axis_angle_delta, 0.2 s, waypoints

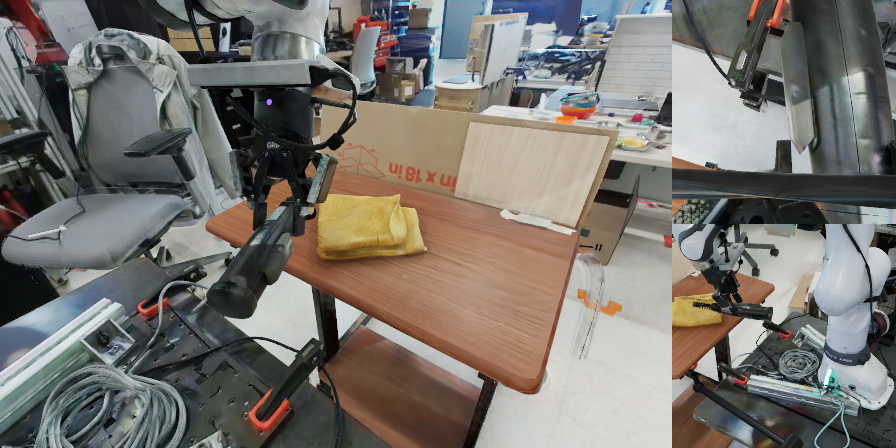R 405 -18 108, -43 -19 -88, -37 93 -1, 53. Camera 196 -318 332, 61 58 -54, 65 -75 -7

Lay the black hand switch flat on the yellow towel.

position: 3.9 0.0 0.8; rotation: 0.03 0.77 0.63 3.2; gripper: 1.3
